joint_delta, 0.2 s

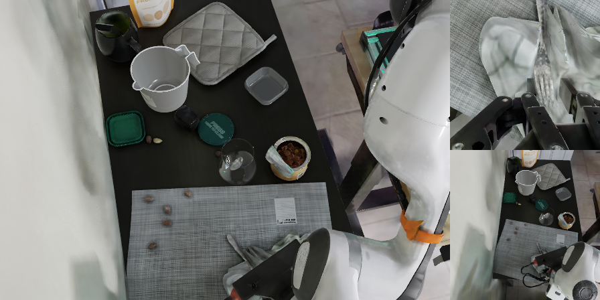R joints 31 36 13 -105 -36 125 -45, 482 357 52, 11 -34 -93, -93 -36 2, 33. Camera 607 496 1039, -9 -42 -90, -98 20 0

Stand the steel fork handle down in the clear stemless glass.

R498511498497493530505501
